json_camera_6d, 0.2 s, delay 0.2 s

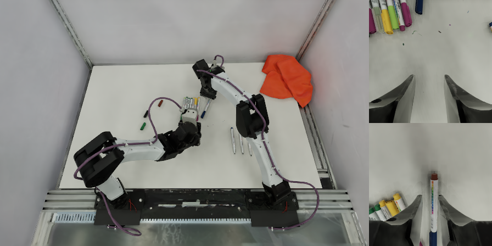R 125 -134 1116, 22 2 98, 92 34 -21, 21. L 48 46 979, 41 -39 83, 91 18 -37, 34. Camera 949, -3 -49 -87
{"right": {"position": [0.125, -0.134, 1.116], "rotation": [0.333, -0.941, -0.060, 0.917, 0.338, -0.211], "gripper": 0.021}, "left": {"position": [0.048, 0.046, 0.979], "rotation": [0.009, -0.905, -0.426, 0.913, 0.181, -0.365], "gripper": 0.034}}

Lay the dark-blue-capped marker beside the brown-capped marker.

{"right": {"position": [0.128, -0.122, 1.129], "rotation": [0.326, -0.945, -0.039, 0.916, 0.325, -0.233], "gripper": 0.022}, "left": {"position": [0.048, 0.046, 0.978], "rotation": [0.009, -0.905, -0.426, 0.912, 0.182, -0.368], "gripper": 0.034}}
